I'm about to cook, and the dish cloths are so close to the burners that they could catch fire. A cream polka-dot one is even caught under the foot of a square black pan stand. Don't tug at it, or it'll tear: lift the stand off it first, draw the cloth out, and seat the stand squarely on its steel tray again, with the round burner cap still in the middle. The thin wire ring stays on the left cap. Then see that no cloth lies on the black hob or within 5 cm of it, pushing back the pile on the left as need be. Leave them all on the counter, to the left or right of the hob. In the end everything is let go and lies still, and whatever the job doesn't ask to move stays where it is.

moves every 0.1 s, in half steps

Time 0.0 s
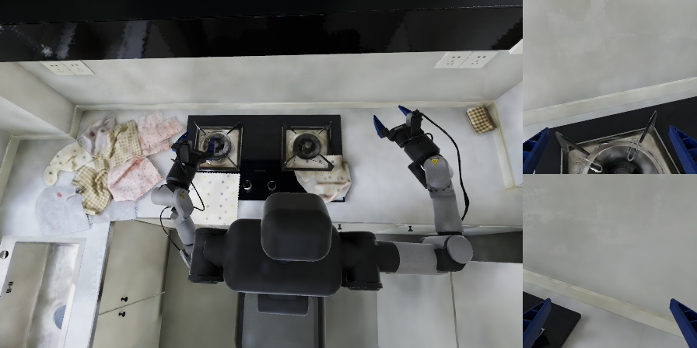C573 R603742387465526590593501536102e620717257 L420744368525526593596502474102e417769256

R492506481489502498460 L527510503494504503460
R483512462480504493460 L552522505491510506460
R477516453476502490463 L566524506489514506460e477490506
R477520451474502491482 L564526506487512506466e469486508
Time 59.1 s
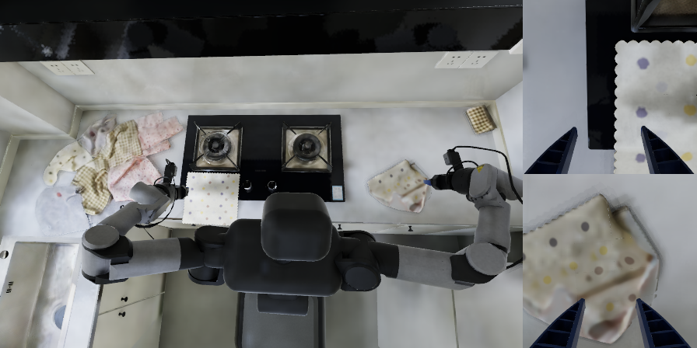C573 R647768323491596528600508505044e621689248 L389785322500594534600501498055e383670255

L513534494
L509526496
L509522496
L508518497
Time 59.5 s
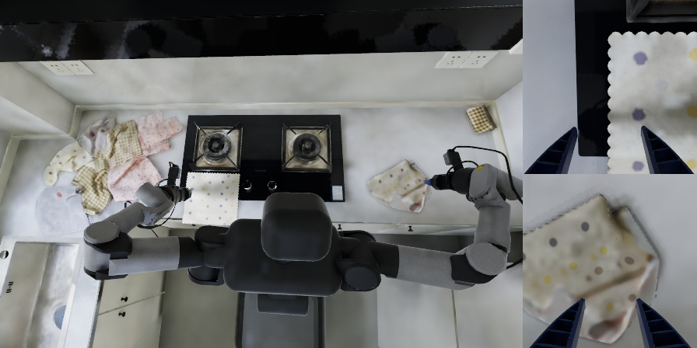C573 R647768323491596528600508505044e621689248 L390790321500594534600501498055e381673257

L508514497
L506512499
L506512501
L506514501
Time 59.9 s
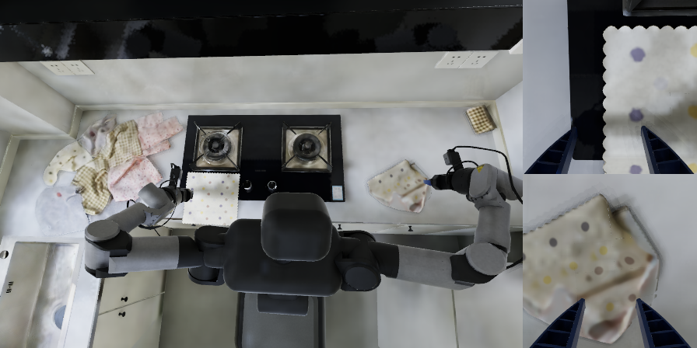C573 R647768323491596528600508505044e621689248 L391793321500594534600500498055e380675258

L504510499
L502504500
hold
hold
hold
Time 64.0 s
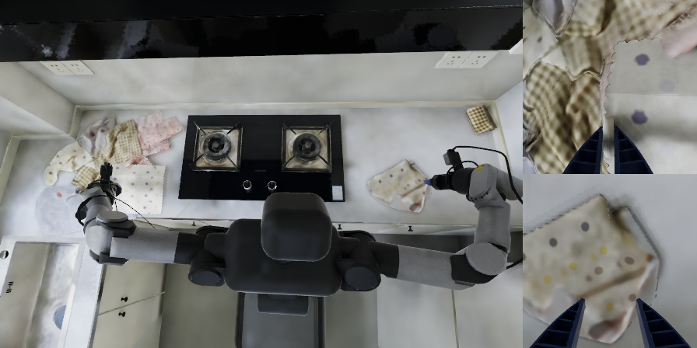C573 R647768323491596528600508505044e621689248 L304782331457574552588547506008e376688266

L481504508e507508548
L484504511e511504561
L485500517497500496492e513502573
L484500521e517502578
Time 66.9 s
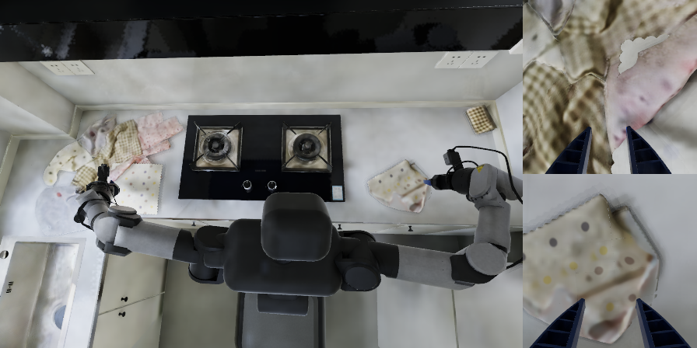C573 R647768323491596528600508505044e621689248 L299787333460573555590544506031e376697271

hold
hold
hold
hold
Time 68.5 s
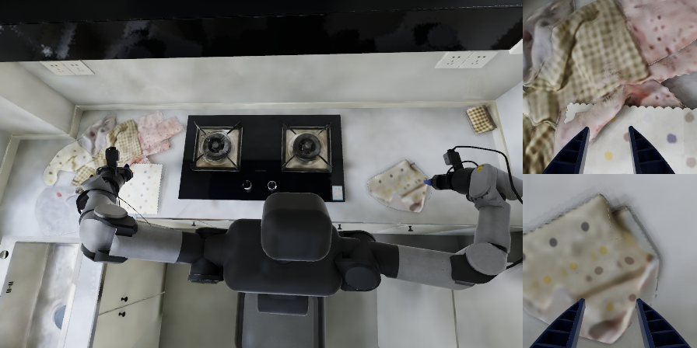C573 R647768323491596528600508505044e621689248 L329766346475573563596527507034e383672268

L563482535504504487500
L563486535504504487500
L562492537504502489500
L562496539504500489500
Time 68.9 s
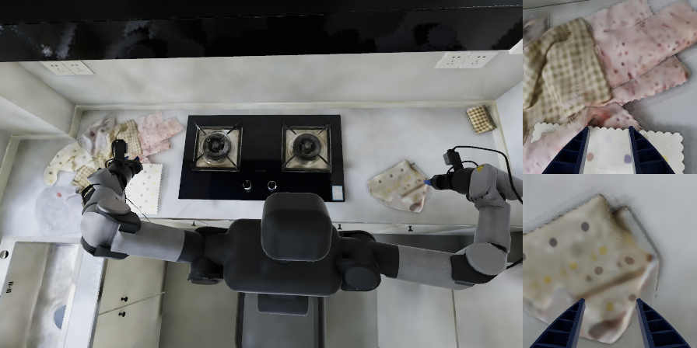C573 R647768323491596528600508505044e621689248 L342764354483573566598518506034e386668271

L561500542504500491500
L559502544505500493500
L559506546505498493500
L560510548504498491500
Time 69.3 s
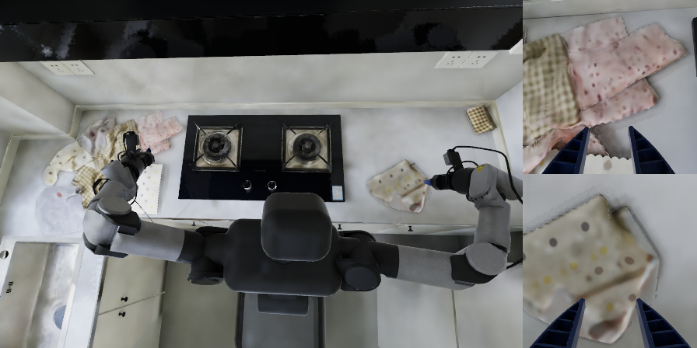C573 R647768323491596528600508505044e621689248 L353764363486572568599513507034e386669272

L557514546504498491500
L555516545504498491500
L557516546504498491500
L555516547505498493500
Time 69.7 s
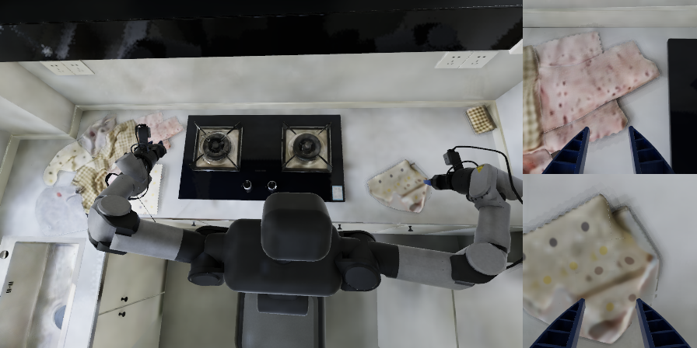C573 R647768323491596528600508505044e621689248 L365767373489570570599507509034e383675274

L552516541505500493500e470564491
L543514533503500493500e482544503
L533512526502496491500
L517508515
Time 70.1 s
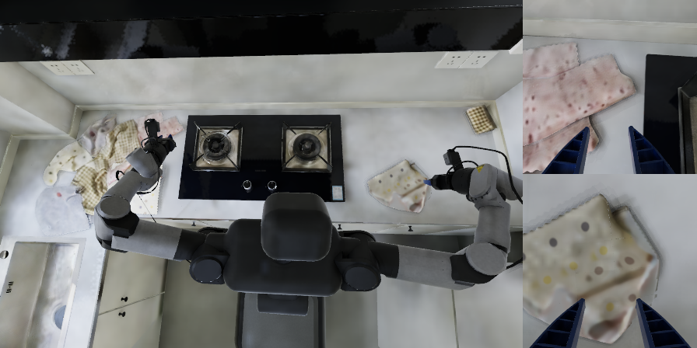C573 R647768323491596528600508505044e621689248 L373769379491569572599503510034e381681276

L514510510
L515506514500500498500
L519506515
L512506512502498498500e494518503
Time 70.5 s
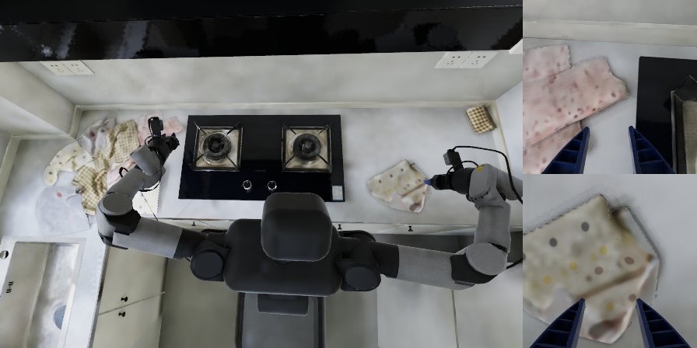C573 R647768323491596528600508505044e621689248 L376770382492569572600502509034e381683278

L510504508e494518499
L507506505
L509506506
L510506508
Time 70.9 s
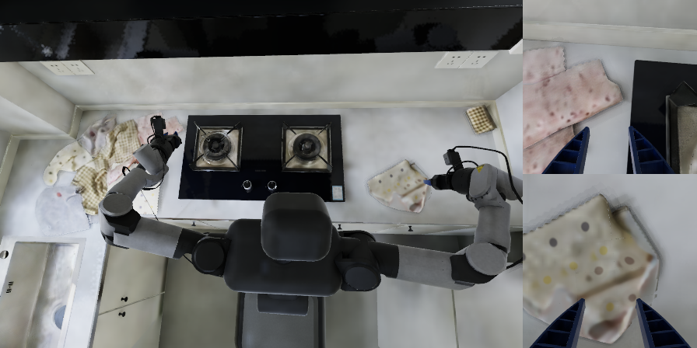C573 R647768323491596528600508505044e621689248 L378770384492568573599501510034e381685279

L507504507502500498500
L505504503
hold
hold
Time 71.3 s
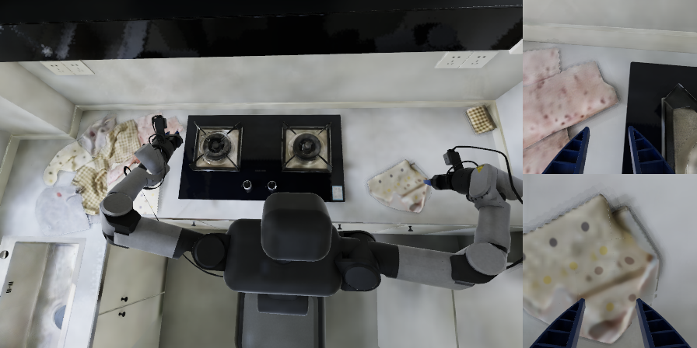C573 R647768323491596528600508505044e621689248 L379771385493568573600500510034e380686279

hold
hold
hold
L498528511496496501466
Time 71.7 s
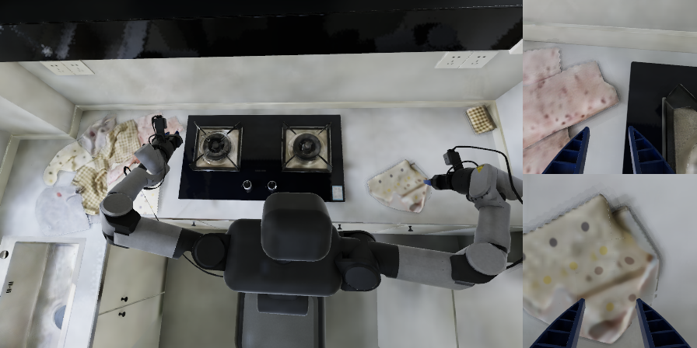C573 R647768323491596528600508505044e621689248 L378772385492568573599500511027e381687280

L500554524492494499466
L507562525491494498480
L505562526492494499500
L503566528492492499500
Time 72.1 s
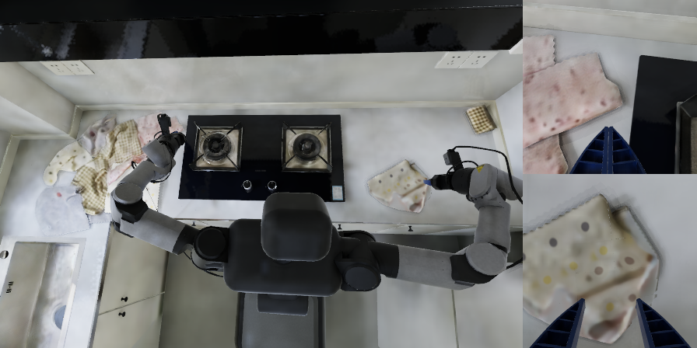C573 R647768323491596528600508505044e621689248 L378783390489572568599501515000e383694289

L507560525491494498500
L506552521495496497500
L504548522e513546526
L504546524e512550522
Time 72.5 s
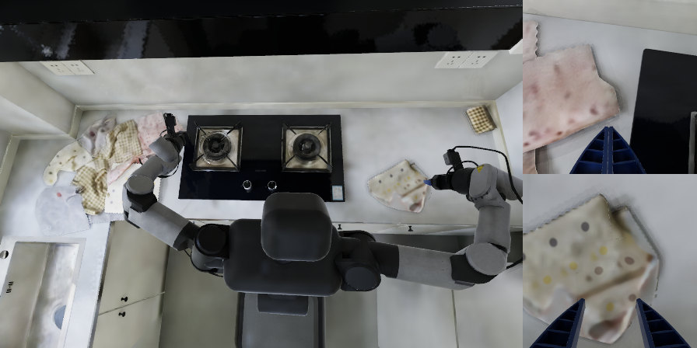C573 R647768323491596528600508505044e621689248 L379793395488574566598500517000e387701297

L505538528
L500520535
L497506539498500500500
L472498526501496504500
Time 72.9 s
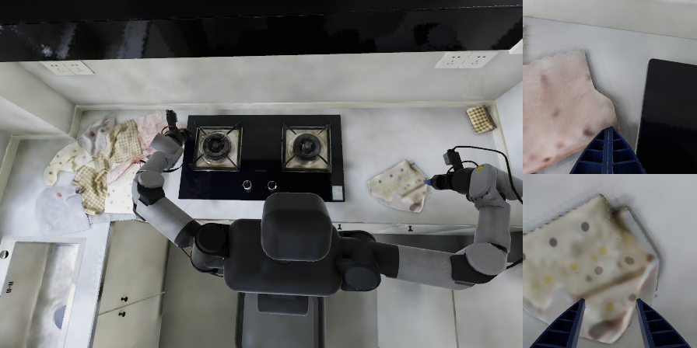C573 R647768323491596528600508505044e621689248 L378797401488575565598501518000e391706302

L459498512501494506500e503516504
L451502497499494506500
L463502497500494502500
L471502497
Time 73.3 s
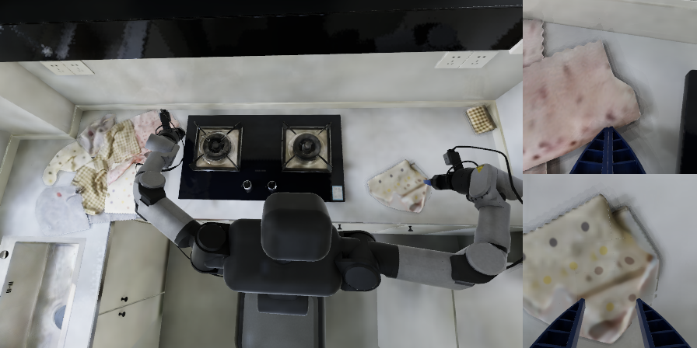C573 R647768323491596528600508505044e621689248 L368796402482574565597505522000e392709302

L486502501500498502500
L488502502
L490502500
L486502499502498500500
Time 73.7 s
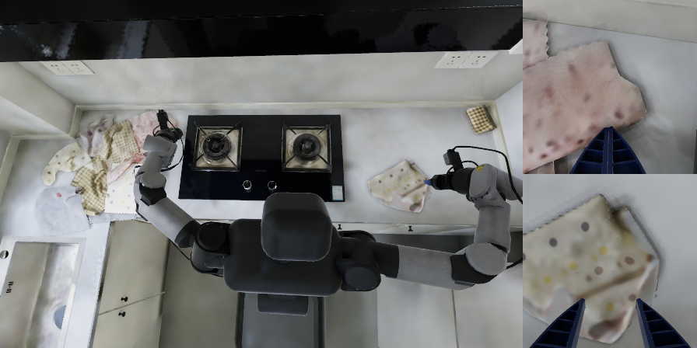C573 R647768323491596528600508505044e621689248 L365797402481574565597506523000e392710302

L488502500502498502500
L488500500
L490502500498498502500
L490502500
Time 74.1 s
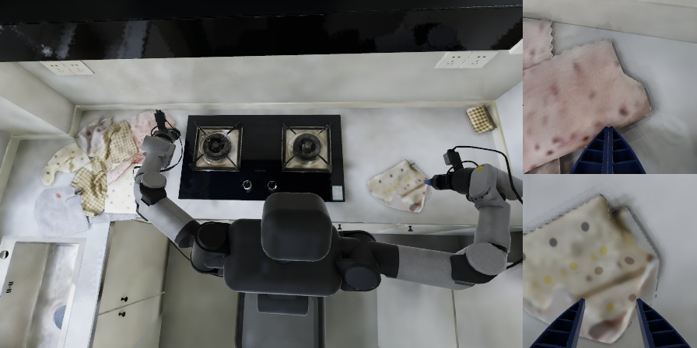C573 R647768323491596528600508505044e621689248 L362796401478573565597507524000e392710302

L494502501
hold
L502502500
L504502499
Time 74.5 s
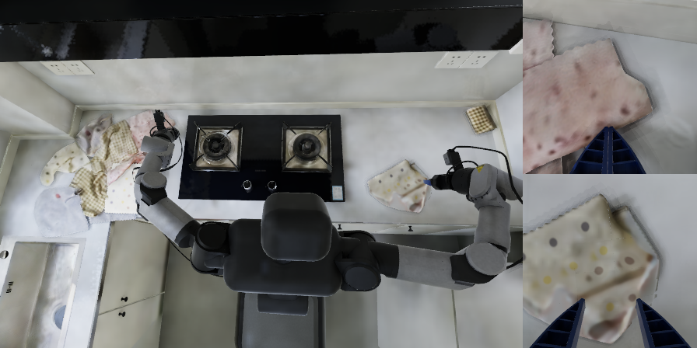C573 R647768323491596528600508505044e621689248 L361796401478573565597507525000e392711302

L504502499
hold
hold
hold
L492502479500498502500
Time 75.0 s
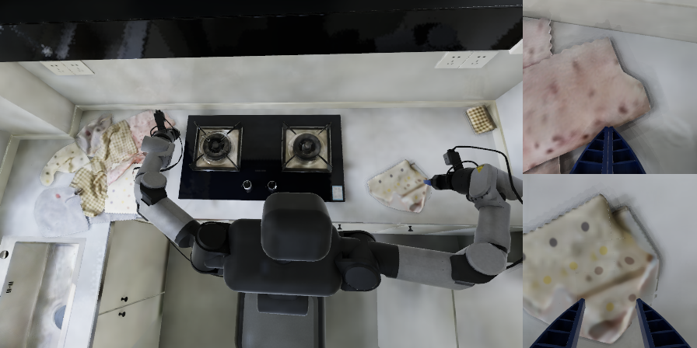C573 R647768323491596528600508505044e621689248 L362797401478573565597507525000e391710301

L482502459
L469500453501500504500
L464498462501498504500
L478502478
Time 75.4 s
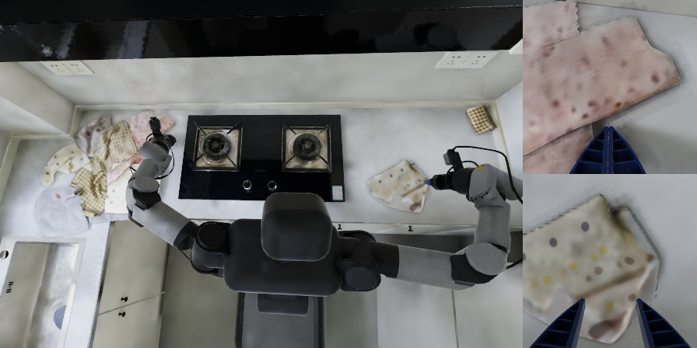C573 R647768323491596528600508505044e621689248 L356797393475572564596509527000e387707297

L478500492
L473498499
L467498498500496502500
L482498501
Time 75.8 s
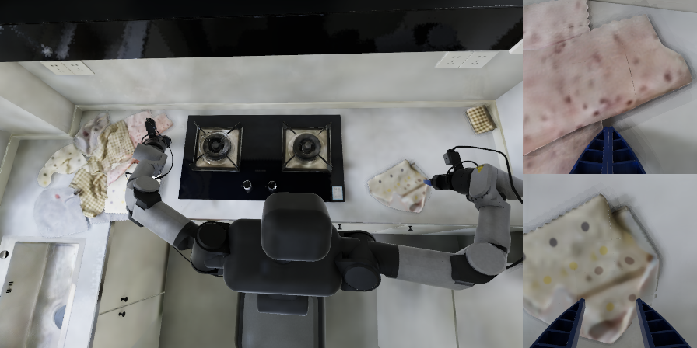C573 R647768323491596528600508505044e621689248 L351797392474572564596510527000e387708297

L488500502
L486500499
L486500499
L488498500
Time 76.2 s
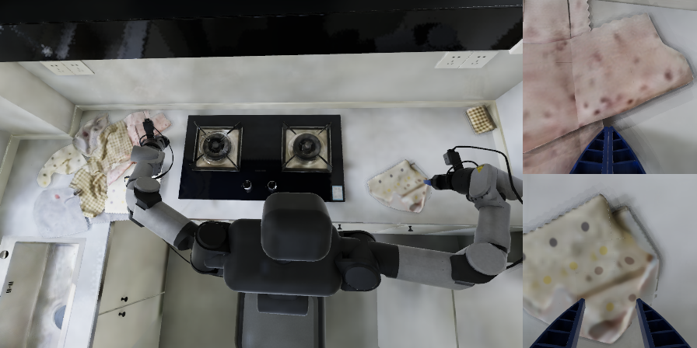C573 R647768323491596528600508505044e621689248 L348797392474572564596510527000e387709297

L486498501
L488500500
L488502500
L494502499
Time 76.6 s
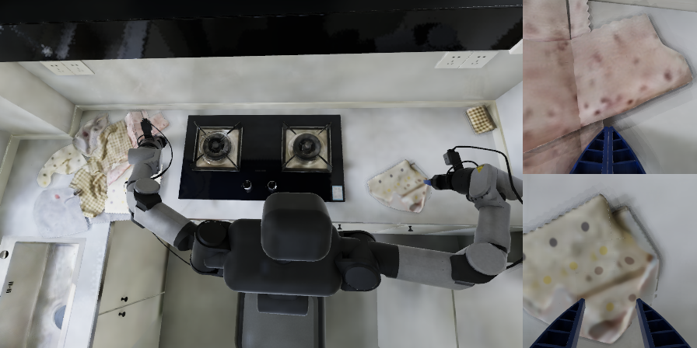C573 R647768323491596528600508505044e621689248 L346797392474572564596510527000e387711296

hold
hold
hold
hold
L511474494
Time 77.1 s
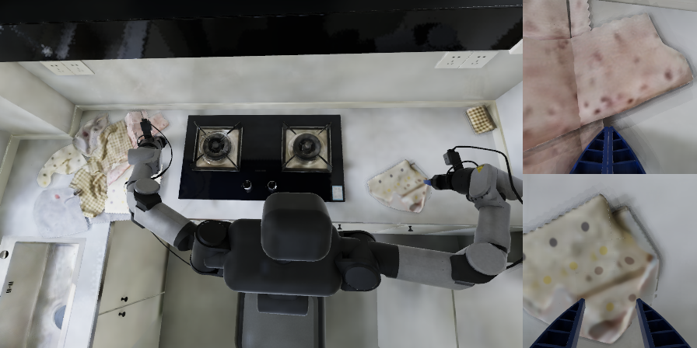C573 R647768323491596528600508505044e621689248 L346797391474573564595510528000e386709295

L518462487
L529434478
L533424457
L529412448498504498500
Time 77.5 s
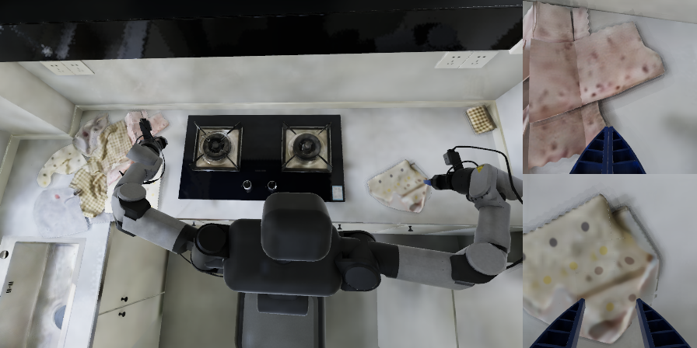C573 R647768323491596528600508505044e621689248 L352784384474573563596510527000e382696287

L519420439495504495500
L515424440497504492500
L510428435497502494500
L512426435497502494500
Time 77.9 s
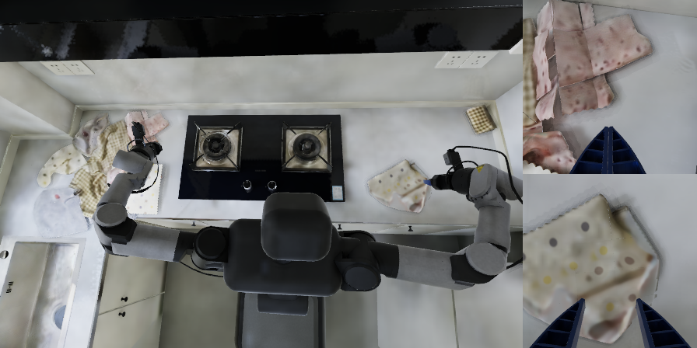C573 R647768323491596528600508505044e621689248 L355770370479577561597508524000e378686270

L515426436497504492500
L513426437497502492500
L510426435497502492500
L513428437497504494500
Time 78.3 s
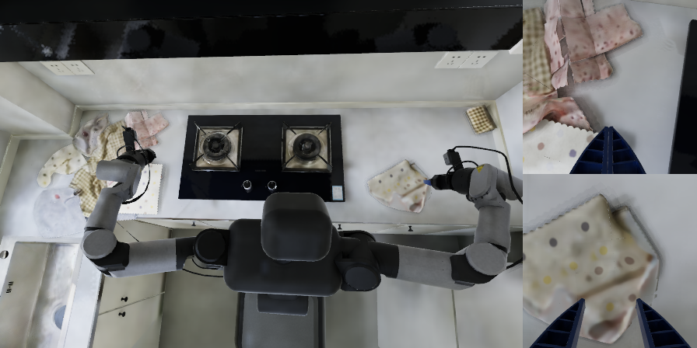C573 R647768323491596528600508505044e621689248 L357756356484580558598504521000e378682254

L511426437497504494500
L513426437497504494500
L510426435497502494500
L512428435495504495500
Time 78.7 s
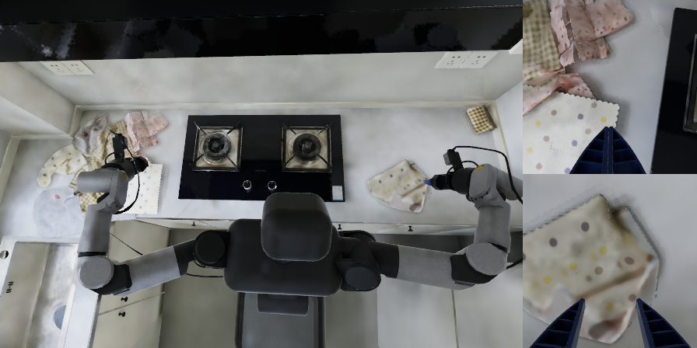C573 R647768323491596528600508505044e621689248 L359742342488583555598502518000e380681241

L508454464
L503482493
hold
hold
L502500500502500498540
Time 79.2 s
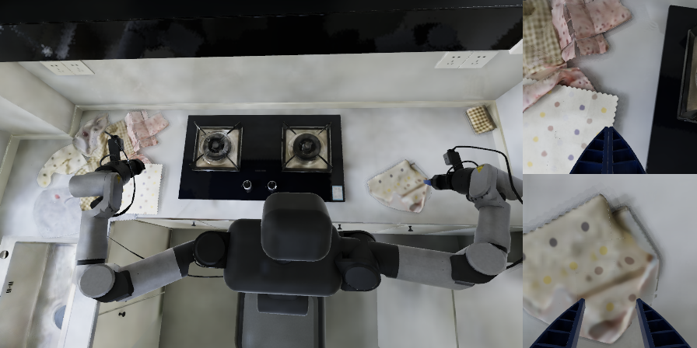C573 R647768323491596528600508505044e621689248 L360738339490583555598501518005e380681238

L502500500502500498540
L500500500500498500540
L500498500500500500540
L500500500500500500527
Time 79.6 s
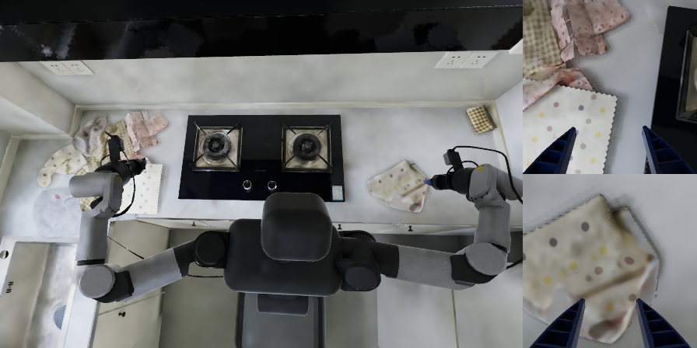C573 R647768323491596528600508505044e621689248 L360738339490583555598500518062e380681237

L500500500500500500512
hold
hold
hold
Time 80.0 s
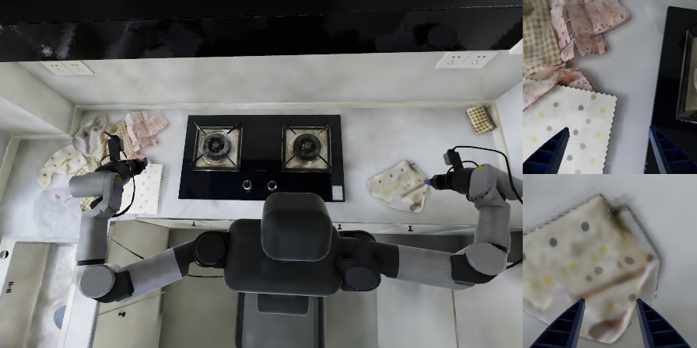C573 R647768323491596528600508505044e621689248 L360738339490583555598500518069e380681237

hold
hold
hold
hold
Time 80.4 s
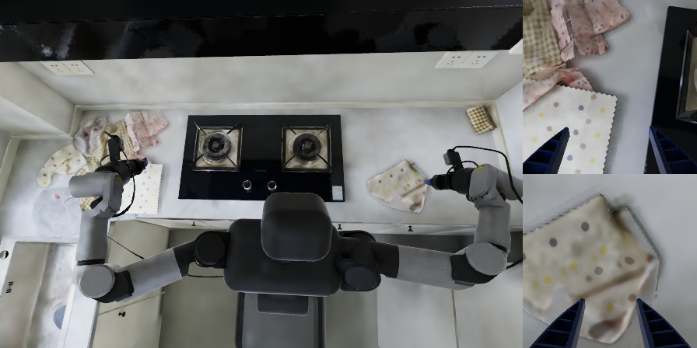C573 R647768323491596528600508505044e621689248 L360738339490583555598500518069e380681237

hold
hold
hold
hold
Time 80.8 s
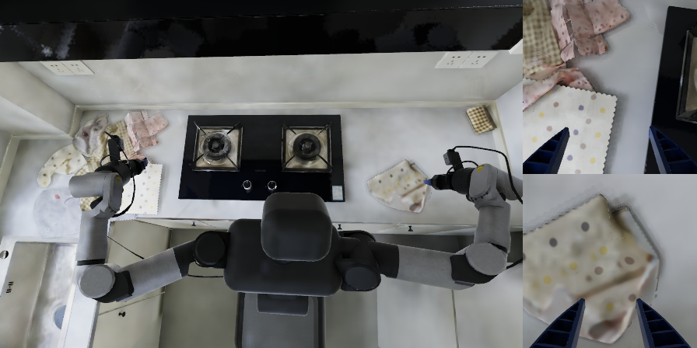C573 R647768323491596528600508505044e621689248 L360738339490583555598500518069e380681237

hold
hold
hold
hold
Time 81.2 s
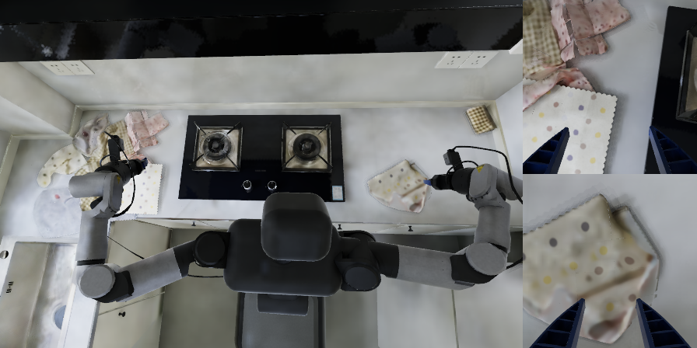C573 R647768323491596528600508505044e621689248 L360738339490583555598500518069e380681237

done
